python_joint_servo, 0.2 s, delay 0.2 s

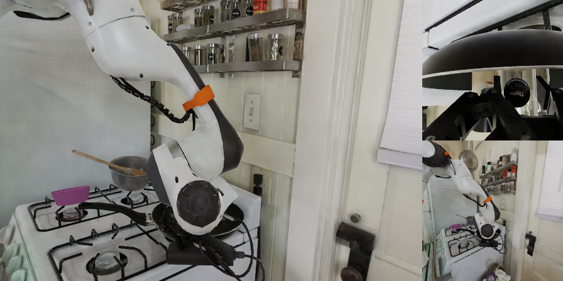R joints -11 21 -18 -136 88 117 -152, 518 -75 102, 53 68 -51, -78 63 2, 42. Camera 77 -629 456, 64 75 -19, 76 -65 4
arm.servo_j([-0.194, 0.360, -0.311, -2.377, 1.537, 2.042, -2.645])
arm.gripper.move(0.042)

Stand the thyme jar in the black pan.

arm.servo_j([-0.209, 0.380, -0.304, -2.380, 1.580, 2.003, -2.696])
arm.gripper.move(0.002)
